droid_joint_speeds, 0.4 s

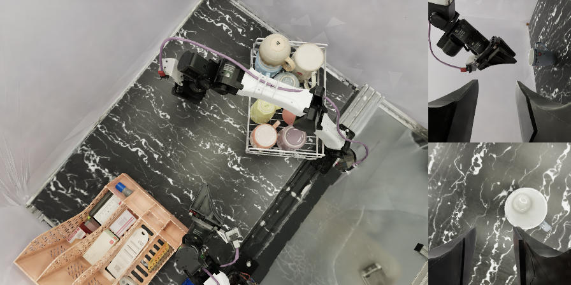R joints 19 133 138 -56 -7 -4, 525 -100 171, 54 32 -78, 45 -89 -5, 43. L joints -10 67 26 41 69 84, 279 104 234, 19 -98 0, -11 -2 -99, 39. Camera 278 68 1057, 9 -10 -99, -78 -62 0

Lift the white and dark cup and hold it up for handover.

[0.01, 0.01, -0.09, 0.08, 0.02, 0.00, 0.53, 0.00, 0.00, 0.00, 0.00, 0.00, 0.00, 0.56]
